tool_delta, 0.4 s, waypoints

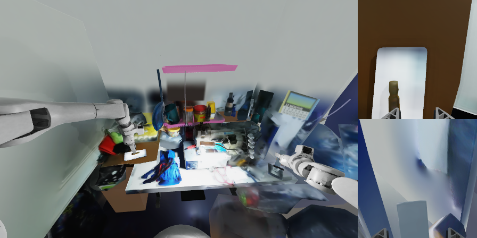R 665 529 458, 46 52 72, 83 4 -56, 54. L -319 557 541, -3 99 14, 35 14 -93, 31. Base. Camera 659, 0 49 87, 100 0 0

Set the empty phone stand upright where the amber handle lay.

R487510509500498500481 L499502500500500500501 B500500501
